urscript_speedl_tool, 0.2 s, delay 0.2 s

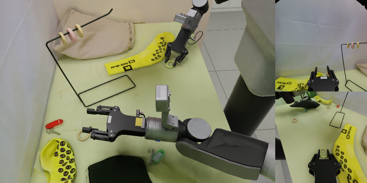R 128 621 703, -45 64 -62, -81 0 59, 29. L -123 476 321, -99 -12 7, 8 -5 100, 44. Camera 635, -1 75 66, 100 1 0

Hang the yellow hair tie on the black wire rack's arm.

speedl(in_tool([0.000, 0.000, 0.000, 0.00, 0.00, 0.00]), a=5) # right
rq_move(153) # right
speedl(in_tool([0.014, -0.118, -0.049, 0.31, -0.06, 0.13]), a=5) # left
rq_move(93) # left
